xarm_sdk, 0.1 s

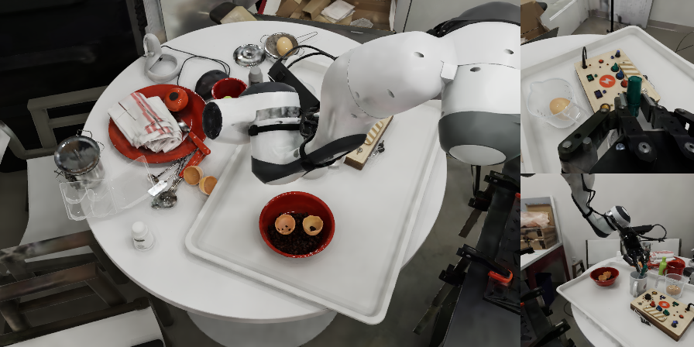R 582 -92 140, -39 -72 -58, -87 49 -1, 21. Camera 321 713 1148, 26 -51 -82, -89 -45 -1
arm.set_servo_cartesian([581.9, -92.3, 139.7, -178.6, -54.7, -120.3])
arm.set_gripper_position(218)

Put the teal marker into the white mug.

arm.set_servo_cartesian([575.8, -83.9, 130.0, -180.8, -53.9, -121.2])
arm.set_gripper_position(0)
